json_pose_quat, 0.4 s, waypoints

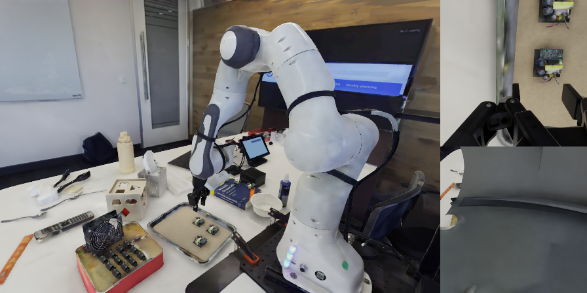R 481 -38 77, 1 0 -100, -21 98 0, 51. Camera -131 487 664, 65 -68 -35, -70 -71 6
{"arm": {"position": [0.481, -0.038, 0.077], "rotation": [0.005, -0.106, 0.994, 0.002], "gripper": 0.051}}

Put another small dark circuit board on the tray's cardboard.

{"arm": {"position": [0.549, -0.195, 0.104], "rotation": [-0.004, -0.224, 0.975, 0.003], "gripper": 0.057}}
